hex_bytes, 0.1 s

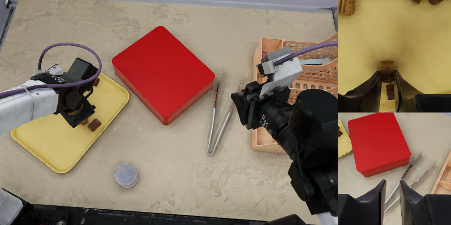R 153 544 271, -39 35 85, 92 4 40, 18. L -246 784 312, -27 91 30, 75 0 66, 19. Camera 808, 1 92 39, 100 -1 0

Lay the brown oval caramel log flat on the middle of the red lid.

800800800800800800CA282B7FB79B7A98227D6F8E
